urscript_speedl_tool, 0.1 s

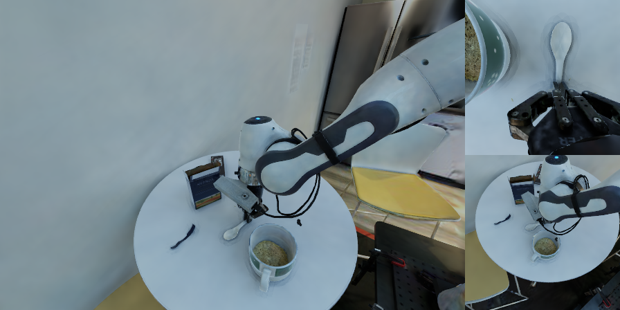R 34 518 419, -8 99 -7, -70 0 71, 10. Camera 532, -2 53 84, 100 3 0

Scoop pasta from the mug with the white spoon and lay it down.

speedl(in_tool([0.011, -0.015, -0.102, 0.01, -0.10, 0.00]), a=5)
rq_move(255)
